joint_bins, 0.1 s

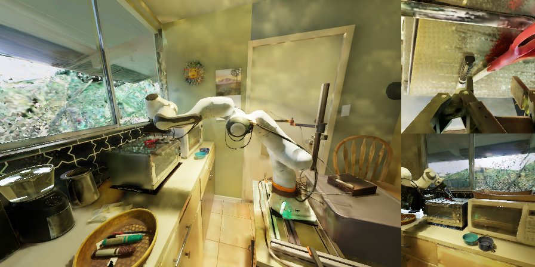R joints 24 40 -22 -52 -22 111 77, 825 35 526, 39 -51 -77, 87 49 12, 51. Camera 197 759 733, 36 -91 -22, -93 -36 -3

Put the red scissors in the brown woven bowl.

127 129 129 128 128 129 128 145
